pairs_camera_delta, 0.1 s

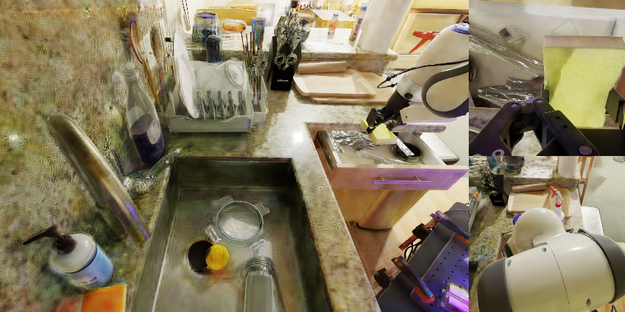R 492 -87 775, -3 55 84, -100 2 -5, 60. Camera 662, 2 -73 -68

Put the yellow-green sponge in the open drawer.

position x=+11 y=+1 z=-1 rotation rx=+0.0 ry=+1.1 rz=+1.1 grip=-40
